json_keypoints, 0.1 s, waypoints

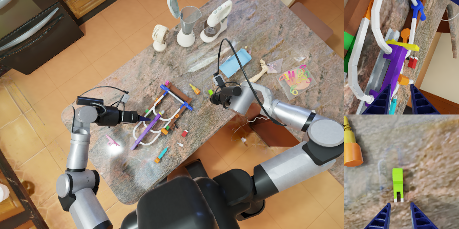R 357 -408 51, 39 0 -92, 0 -100 0, 26. L 386 -29 106, -29 -75 -59, -30 -52 80, 27. Camera 223 -84 960, 15 -7 -99, -43 -90 0
{"right": {"points": [309.4, -408.0, 161.7, 356.7, -385.0, 51.4, 356.8, -431.3, 51.5]}, "left": {"points": [420.3, 61.4, 177.2, 378.7, -40.9, 124.7, 392.6, -16.7, 87.3]}}

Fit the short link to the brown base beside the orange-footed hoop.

{"right": {"points": [283.4, -406.9, 153.0, 344.3, -382.5, 49.8, 344.8, -429.6, 49.7]}, "left": {"points": [420.2, 60.5, 178.0, 378.4, -41.2, 124.6, 392.7, -16.9, 87.4]}}
